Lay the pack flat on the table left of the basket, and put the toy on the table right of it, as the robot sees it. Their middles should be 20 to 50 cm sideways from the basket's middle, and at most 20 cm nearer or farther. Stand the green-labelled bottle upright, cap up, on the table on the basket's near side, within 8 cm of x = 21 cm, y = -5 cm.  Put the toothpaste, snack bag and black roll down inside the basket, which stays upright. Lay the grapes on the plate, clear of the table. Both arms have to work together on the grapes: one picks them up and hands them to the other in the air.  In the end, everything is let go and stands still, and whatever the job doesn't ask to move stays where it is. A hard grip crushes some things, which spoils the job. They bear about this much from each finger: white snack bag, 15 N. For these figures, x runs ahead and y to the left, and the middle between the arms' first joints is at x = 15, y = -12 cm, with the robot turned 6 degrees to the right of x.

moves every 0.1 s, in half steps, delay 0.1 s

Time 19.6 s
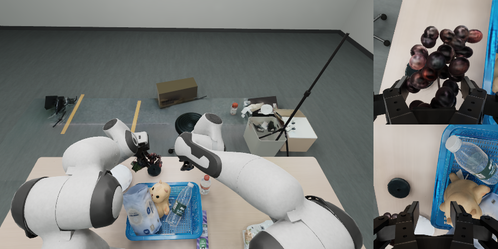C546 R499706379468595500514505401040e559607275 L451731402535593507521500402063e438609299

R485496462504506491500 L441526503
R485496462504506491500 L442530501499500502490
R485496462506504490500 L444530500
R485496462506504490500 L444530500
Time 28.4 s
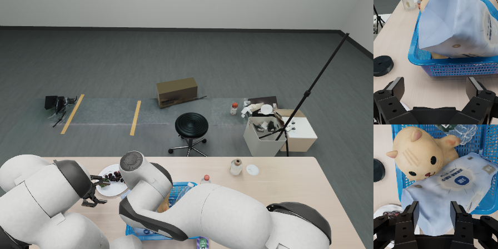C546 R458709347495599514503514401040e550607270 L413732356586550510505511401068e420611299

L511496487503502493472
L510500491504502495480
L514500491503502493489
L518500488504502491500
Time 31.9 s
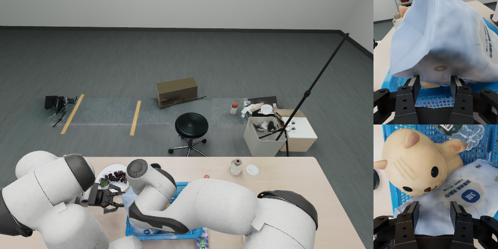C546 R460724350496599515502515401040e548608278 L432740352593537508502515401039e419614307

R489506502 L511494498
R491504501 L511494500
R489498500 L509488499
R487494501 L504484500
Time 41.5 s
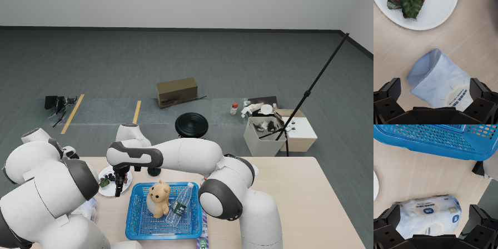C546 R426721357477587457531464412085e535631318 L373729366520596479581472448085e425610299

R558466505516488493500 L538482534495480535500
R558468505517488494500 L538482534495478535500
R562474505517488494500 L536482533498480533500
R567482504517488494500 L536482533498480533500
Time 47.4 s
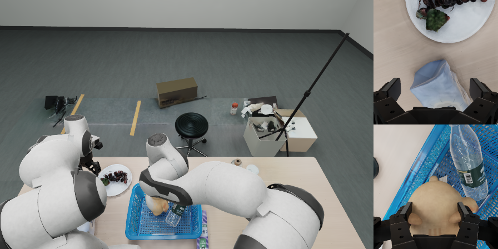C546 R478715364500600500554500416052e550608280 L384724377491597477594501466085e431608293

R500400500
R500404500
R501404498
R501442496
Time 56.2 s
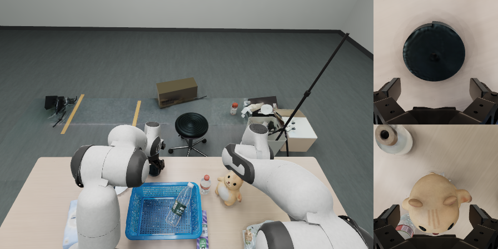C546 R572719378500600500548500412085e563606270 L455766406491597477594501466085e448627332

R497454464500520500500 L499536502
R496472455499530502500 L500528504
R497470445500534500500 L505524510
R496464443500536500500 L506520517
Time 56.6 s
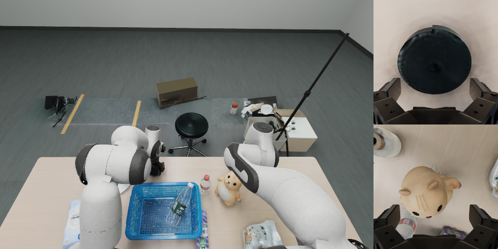C546 R572711369500600500530500404085e561607258 L454773406491597477594501466085e449630335

R496470443500536500500 L509508527
R496476445500536500500 L509502527
R496474445501534498500 L507500516
R494470444501534498500 L503500503
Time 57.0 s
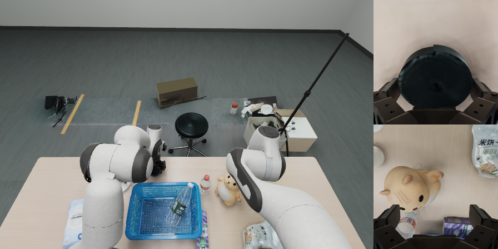C546 R571705358500600499503499400085e558610245 L456774411491597477594501466085e449633338

R498482467500520500500 L501500498500498500470
R501496487 L501500498500498500470
R500506504 L500498500500500500473
R500504504 L498500499500500500475
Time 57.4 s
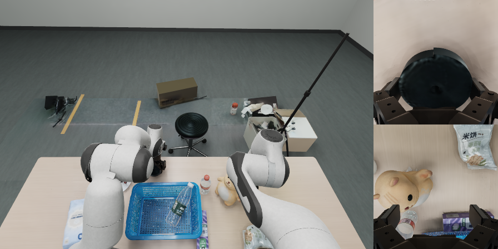C546 R571703354500600499494499400085e556612238 L456774411491597477594501467080e450634338

L498500499500500500475
L500500500500500500475
hold
hold
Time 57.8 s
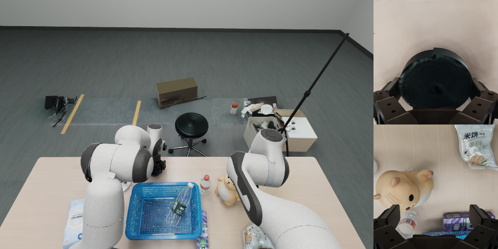C546 R571702354500600499494499400085e556612239 L456774411491597477594501467080e449633338

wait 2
L500472500
L500450500
L499448497
L500460496
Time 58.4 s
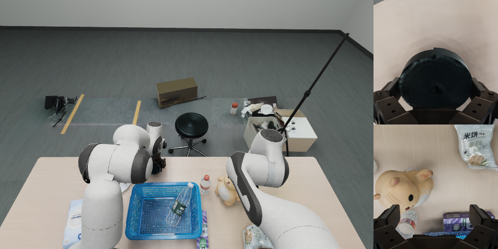C546 R571702354500600499494499400085e556612239 L456768412492597477594500467080e449631336

L499476497
L500472500
L500470500
L498478499
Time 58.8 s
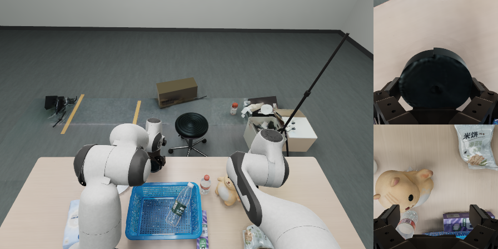C546 R571702354500600499494499400085e556612238 L456761411492597477594500467080e449627332

L499486497
L498486499
L500484500
L500482500
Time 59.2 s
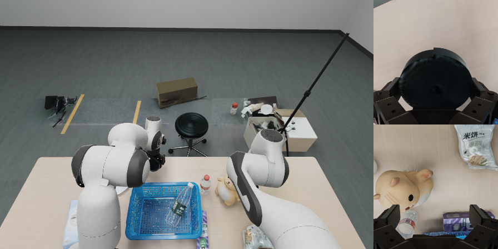C546 R571702354500600499494499400085e556612238 L456758411492597477594500467080e448626331

L500486500
L500492500
hold
hold
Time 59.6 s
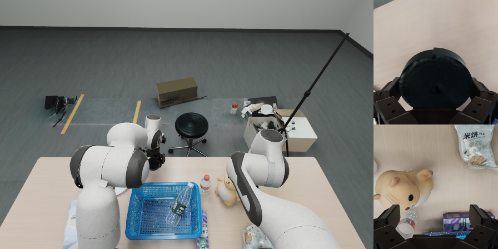C546 R571702354500600499494499400085e556612238 L456757411492597477594500467080e448624329

hold
L501484487500502500490
L502470473
L503454458500504500490
L501448453500506500490
L502452451500506500490
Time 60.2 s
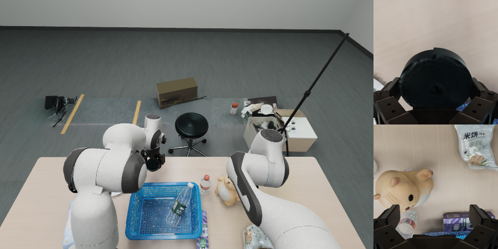C546 R571702354500600499494499400085e556612238 L457749404491597477593500464080e447619322

L502456449500506500490
L504464444
L506472440502504501490
L504482435502506501490
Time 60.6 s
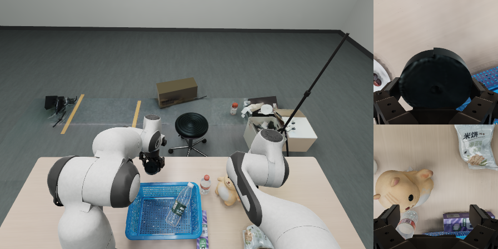C546 R571702354500600499494499400085e556612238 L458741393491597477592500461080e445613310

L504492433502506501490
L504498433502504501490
L506500436502504501490
L506498436502506501490
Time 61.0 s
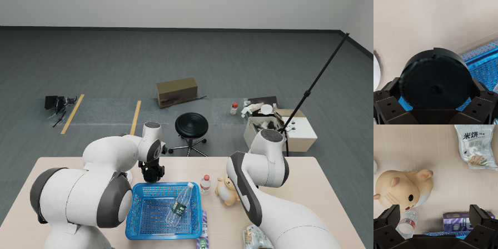C546 R571702354500600499494499400085e556612238 L459739379490597477590500457080e443609298

L506498436
L504500433502504501490
L504500433502504501490
L506500434502506501490
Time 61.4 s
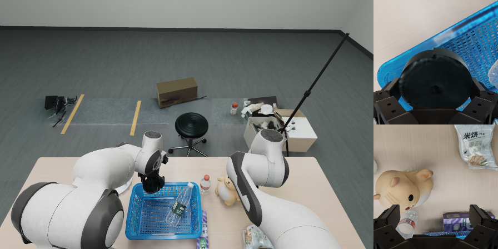C546 R571702354500600499494499400085e556612238 L460739365489597478589500454080e441607287

L506498436
L506500434502504501490
L506500434502504501490
L508504435501504498490
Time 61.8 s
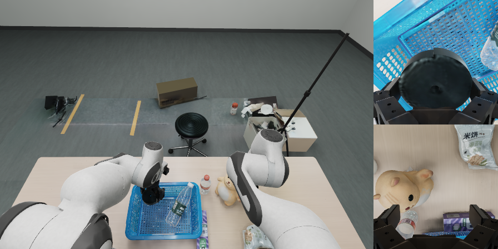C546 R571702354500600499494499400085e556612238 L461739353487597478587500451080e439606277

L506508436501504498490
L504528446
L505544455502504501490
L504560474
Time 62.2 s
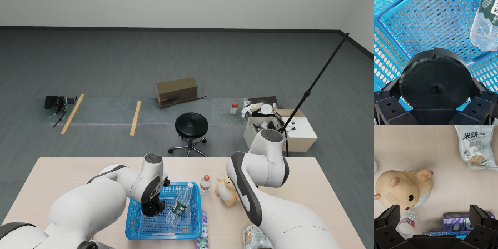C546 R571702354500600499494499400085e556612238 L462744339487597479585500448080e437607270

L503566486
L502568494
L500568494
L498538499
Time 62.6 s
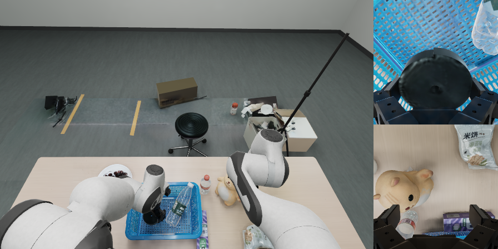C546 R571702354500600499494499400085e556612238 L462758336487597478585500448080e441606280

L499534502
L499534502
L500544496
L501536498
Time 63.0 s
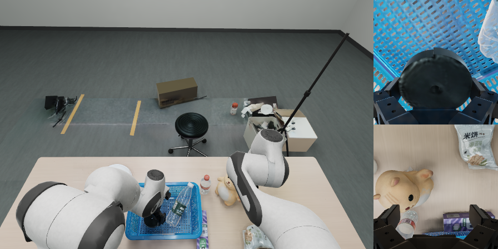C546 R571702354500600499494499400085e556612238 L462765335487597478585500448080e445607290

L501522503
L501520503
L499514502
L501512503
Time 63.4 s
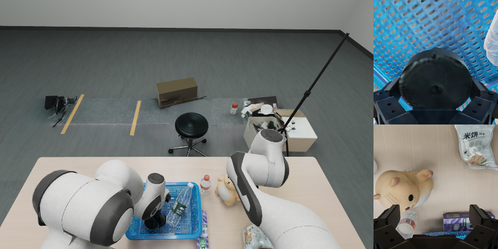C546 R571702354500600499494499400085e556612238 L462769335487597479585500448080e447609297

L501510503
L501516503
L499518502
L499514504
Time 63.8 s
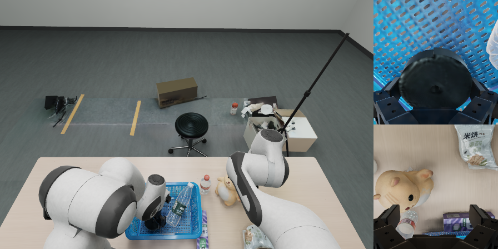C546 R571702354500600499494499400085e556612238 L462771335487597479585500448080e448609300

L499508502
L501502503
L501500503502500501514
L501500503502500501505
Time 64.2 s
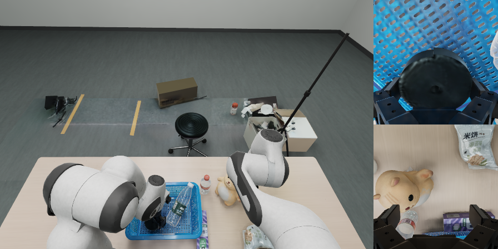C546 R571702354500600499494499400085e556612238 L462773335487597479585500448080e448610302

L501502503500500500505
hold
hold
hold
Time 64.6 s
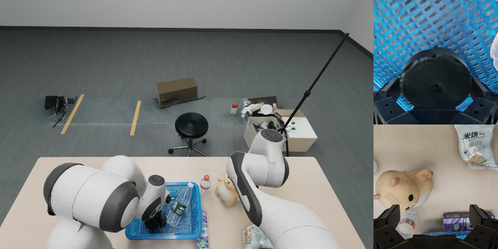C546 R571702354500600499494499400085e556612238 L462773336487597479585500448085e448610300

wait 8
L501466503
L502432505
L513394511501500496493
L521386512501502492493
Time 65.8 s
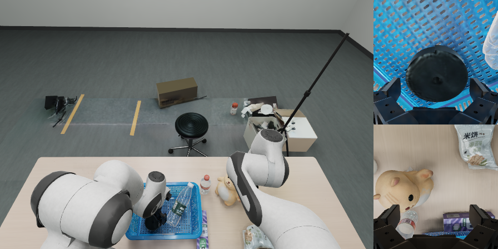C546 R571702354500600499494499400085e556612238 L463761338488597480585500448082e444608289

L533412515501502487495
L536434518501502487500
L538450519499504485500
L540448520499504485500
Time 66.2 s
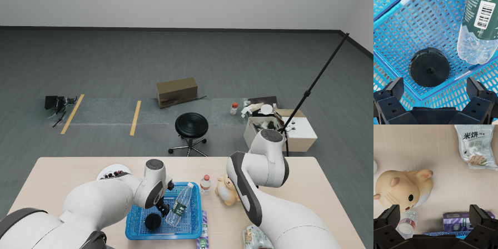C546 R571702354500600499494499400085e556612238 L470746342496598482584493445078e438606272

L544450524500504483500
L548458525502504484500
L553474529501504481500
L556484532501504481500
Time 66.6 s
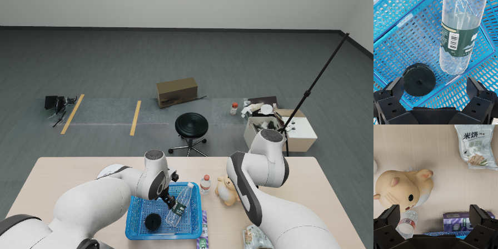C546 R571702354500600499494499400085e556612238 L480737348508598483580484443078e437606271

L554498534499502485500
L547504529501502487500
L538504523502502490500
L519500512500502494500
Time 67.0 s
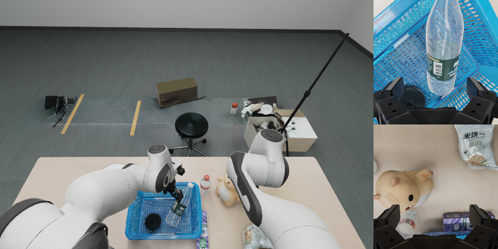C546 R571702354500600499494499400085e556612238 L490737355517597484578477441078e439606278

L516500508500502496500
L518500509500500494500
L522500511
L517502506500502496500
